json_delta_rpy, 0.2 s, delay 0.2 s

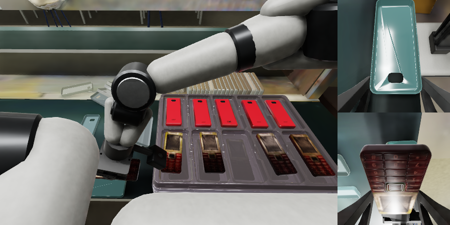R 256 200 110, 2 35 -94, -100 5 -1, 55. L 244 317 13, 0 -71 -71, -100 0 -1, 60. Base. Camera 63 61 500, 70 0 -72, 0 -100 0

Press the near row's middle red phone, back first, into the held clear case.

{"right": {"position": {"x": 2.9, "y": 9.1, "z": -20.8}, "rotation": {"roll": 0.1, "pitch": -0.1, "yaw": -0.3}, "grip": 0.49}, "left": {"grip": 0.56}}
